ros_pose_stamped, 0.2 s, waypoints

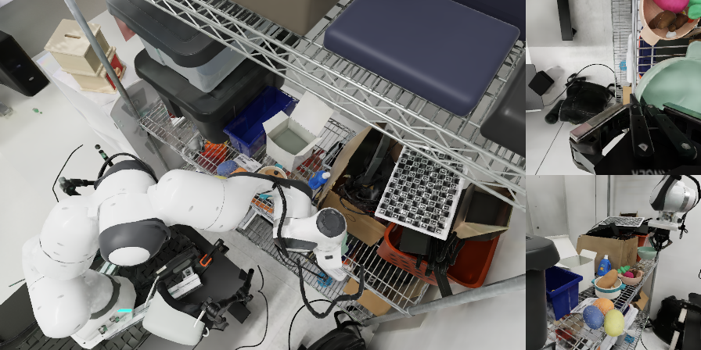R 553 -394 152, 9 2 -100, 99 6 9, 4. Camera 238 -465 1251, 32 31 -89, 67 -74 -2
pose: {position: {x: 0.5528, y: -0.3945, z: 0.1515}, orientation: {x: 0.686, y: 0.726, z: 0.036, w: 0.026}}
gripper: {position: 0.0042}

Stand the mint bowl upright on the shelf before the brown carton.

pose: {position: {x: 0.5755, y: -0.4226, z: 0.0902}, orientation: {x: 0.699, y: 0.714, z: 0.034, w: 0.036}}
gripper: {position: 0.0004}
